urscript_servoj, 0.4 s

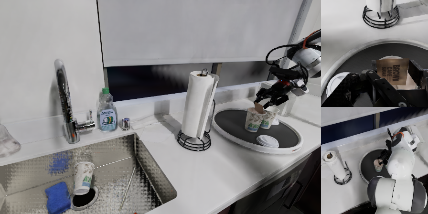R joints -20 40 -19 -80 53 82 47, 607 -189 170, 6 78 -62, 99 -10 -3, 50. Camera 125 554 450, 85 -35 -40, -37 -93 5
servoj([-0.3569, 0.6982, -0.3372, -1.3883, 0.9228, 1.4316, 0.8141])
rq_move(101)

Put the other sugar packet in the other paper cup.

servoj([-0.3553, 0.7015, -0.3264, -1.4205, 0.9399, 1.4766, 0.7836])
